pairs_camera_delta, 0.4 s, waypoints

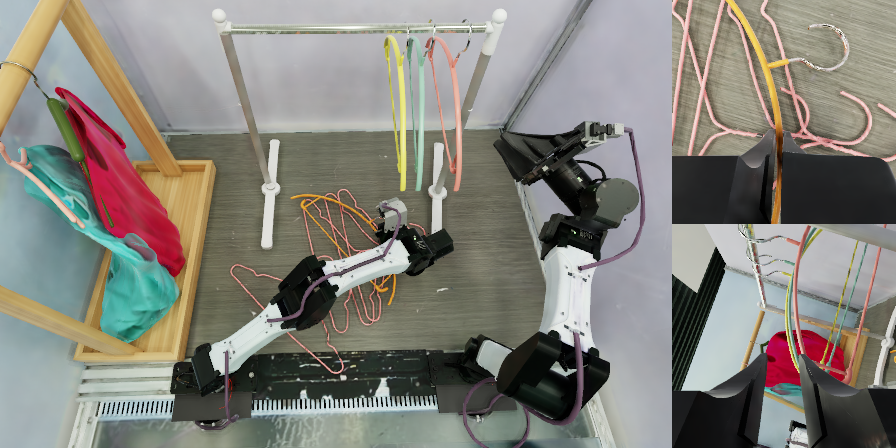R 302 -149 653, -59 -79 16, 5 16 99, 31. L 126 44 991, -29 -40 87, 94 -30 17, 6. Camera 947, 1 -46 -89

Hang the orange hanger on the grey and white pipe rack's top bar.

R: position x=+0 y=+0 z=+0 rotation rx=-0.1 ry=+0.0 rz=+0.0 grip=+1 | L: position x=-22 y=-18 z=-65 rotation rx=+1.0 ry=+0.7 rz=-0.4 grip=-6
